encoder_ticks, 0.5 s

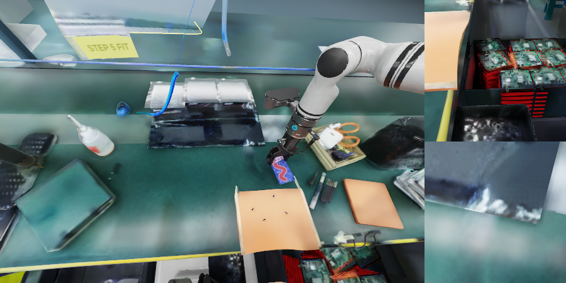R joints 58 92 -140 -47 81 76 14, 329 -232 53, -17 -4 -99, 22 -97 0, 53. L joints 31 -121 130 61 99 48 -47, -15 -20 -46, -1 -77 -64, -100 0 0, 2. Camera 135 34 529, 49 -8 -87, -5 -100 7
2708,3099,453,1512,2970,2916,2203,53,2397,677,3527,2738,3171,2590,1509,2

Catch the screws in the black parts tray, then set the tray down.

2661,3062,441,1377,2930,2879,2320,13,2379,656,3611,2734,3162,2509,1461,0
